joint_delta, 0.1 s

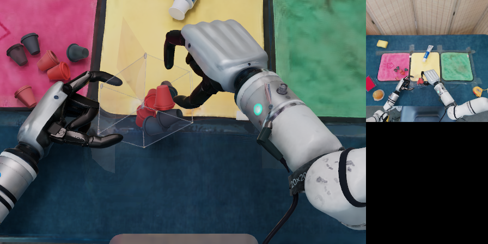R joints 63 -90 15 -115 -27 71 -43, 381 12 157, -5 68 -73, 96 24 16, 42, tips -10 93 128, -22 127 149, -26 80 94, -40 82 78, -56 82 70. L joints -26 -113 -6 -46 97 67 -75, 374 101 81, 6 -98 19, 100 6 0, 81, tips 16 80 139, 30 149 147, 28 79 83, 42 83 73, 66 79 80. Camera -7 1 851, 43 0 -90, 0 -100 0

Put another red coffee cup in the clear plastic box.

R427538485494412451585510t500500499i500499500 L500500500500500500500489t500500500i500499500
